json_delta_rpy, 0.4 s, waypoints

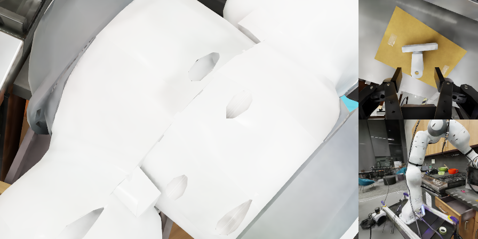R 379 -460 225, 6 -2 -100, -6 -100 2, 59. Camera 3 2 1008, 39 -33 -86, -13 -95 30

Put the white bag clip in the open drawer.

{"arm": {"position": {"x": -0.7, "y": 0.9, "z": -55.8}, "rotation": {"roll": -0.1, "pitch": -0.1, "yaw": 0.0}, "grip": 0.68}}
